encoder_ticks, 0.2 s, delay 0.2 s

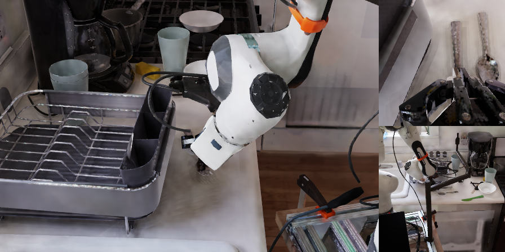R joints -39 9 -21 -149 -155 161 7, 406 221 33, 64 17 -75, 4 -98 -18, 8. Camera -437 420 669, 82 -17 -55, -20 -98 0
1603,2147,1815,353,288,3885,2129,8

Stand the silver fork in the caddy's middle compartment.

1604,2121,1805,340,295,3894,2104,0
